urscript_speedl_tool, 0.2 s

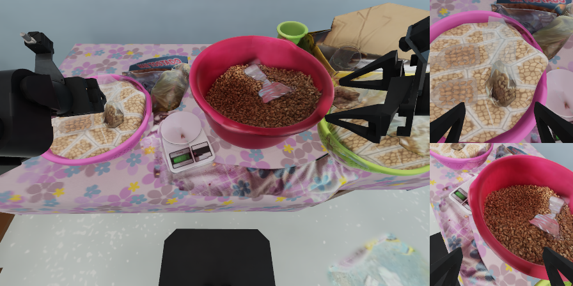R 224 222 222, -65 59 49, 50 -16 85, 85. L -295 297 287, -12 74 66, 98 0 18, 73. Base. Camera 529, 1 86 51, 100 -1 0

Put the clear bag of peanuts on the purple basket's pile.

speedl(in_tool([0.000, 0.000, 0.000, 0.00, 0.00, 0.00]), a=5) # right
rq_move(36) # right
speedl(in_tool([0.006, 0.002, -0.004, -0.01, 0.02, 0.00]), a=5) # left
rq_move(65) # left
set_base([0.000, 0.000, 0.00])
